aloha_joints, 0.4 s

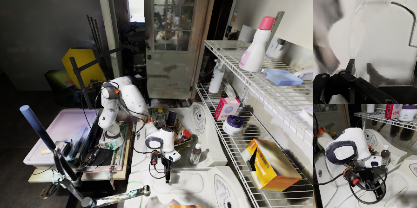R joints -7 13 -34 -133 -39 156 -2, 417 -402 30, -2 -46 -89, 3 89 -46, 84. Camera 333 -837 1004, 3 78 -63, 100 -4 0
[-0.119, 0.220, -0.589, -2.320, -0.689, 2.725, -0.031, 1.00]

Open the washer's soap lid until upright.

[-0.142, 0.185, -0.585, -2.260, -0.628, 2.652, -0.137, 0.99]
